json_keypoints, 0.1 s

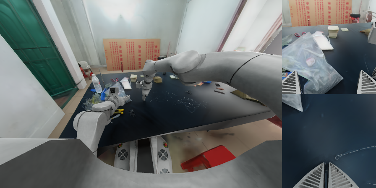R 413 -9 21, 23 8 -97, 90 -39 18, 5. L 299 182 151, 91 -2 -42, -2 -100 0, 119. Base. Camera -234 26 559, 81 0 -59, 0 -100 1
{"right": {"points": [385.9, -17.8, 137.3, 402.0, -3.5, 18.6, 424.9, -13.6, 23.2]}, "left": {"points": [190.3, 184.4, 201.4, 297.7, 112.6, 150.9, 300.5, 251.7, 150.6]}, "base": [0.0, 0.0, 0.000]}

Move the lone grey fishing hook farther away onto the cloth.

{"right": {"points": [385.6, -22.3, 136.1, 404.0, -10.1, 17.7, 421.9, -18.1, 21.3]}, "left": {"points": [190.4, 184.5, 201.6, 297.6, 112.6, 151.1, 300.5, 251.7, 150.7]}, "base": [-0.3, -0.2, 0.000]}
